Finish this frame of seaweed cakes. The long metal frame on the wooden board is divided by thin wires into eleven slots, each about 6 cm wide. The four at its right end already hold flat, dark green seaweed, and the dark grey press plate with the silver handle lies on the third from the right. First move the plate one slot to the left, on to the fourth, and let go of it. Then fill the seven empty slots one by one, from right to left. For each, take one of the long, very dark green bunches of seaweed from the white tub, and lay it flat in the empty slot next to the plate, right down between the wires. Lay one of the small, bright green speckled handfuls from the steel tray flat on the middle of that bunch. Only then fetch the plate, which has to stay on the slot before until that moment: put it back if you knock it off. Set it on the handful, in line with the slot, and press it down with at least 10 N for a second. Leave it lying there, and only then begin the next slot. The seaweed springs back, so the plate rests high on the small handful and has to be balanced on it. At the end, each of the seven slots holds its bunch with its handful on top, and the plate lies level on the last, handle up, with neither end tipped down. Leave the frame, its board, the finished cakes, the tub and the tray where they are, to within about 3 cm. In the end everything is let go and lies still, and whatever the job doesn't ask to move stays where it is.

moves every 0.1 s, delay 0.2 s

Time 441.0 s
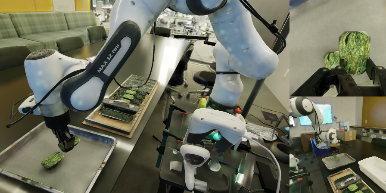C530 R443625360502600505574501433039e534490386

R516495540498521503490
R515495539498522503490
R514495540497522503490
R514495540497521503490
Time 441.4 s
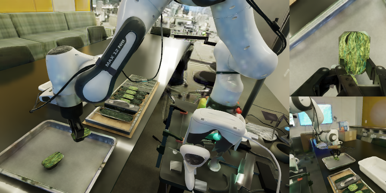C530 R448625372503600504562502422039e536485390

R513495541498521503490
R512495541498521503490
R512495540498521504490
R511495539498521504490
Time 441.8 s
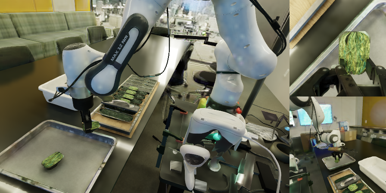C530 R455625387504600503544501410039e539481395

R511495540498521504490
R510495540499521504490
R509495541499521504490
R509495541499521504490
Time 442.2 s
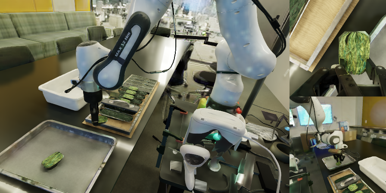C530 R461626400504600502526501403039e541478399

R508495541499522504490
R508495542499522504490
R507494542499521504490
R506494540499520504490
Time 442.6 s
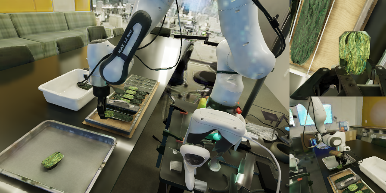C530 R466626413504600502507501400039e543476403

R504494535499518504490
R501495529499516504490
R496495519500511504490
R494495515500510504490
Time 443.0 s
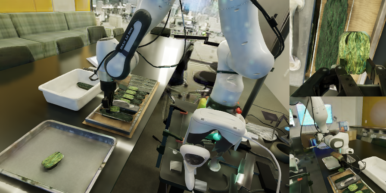C530 R471626425504600500490501401039e544474407

R493495513500509504490
R493495514500509505490
R493495514500508505490
R493495514500508504490
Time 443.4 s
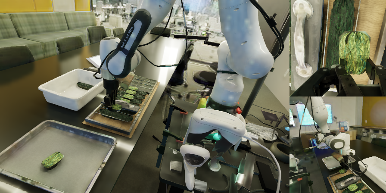C530 R473626430504600500482501402039e544474408

R493495513500507504490
R492494513500507504490
R492494512500507504490
R491494510500506504490
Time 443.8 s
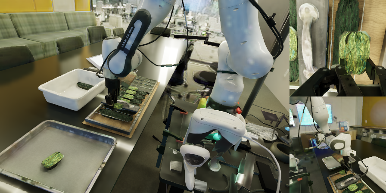C530 R474626433504600500478501402039e545474409

R490495507500505504490
R489495505501504504490
R489495504501504504490
R489495503501503504490
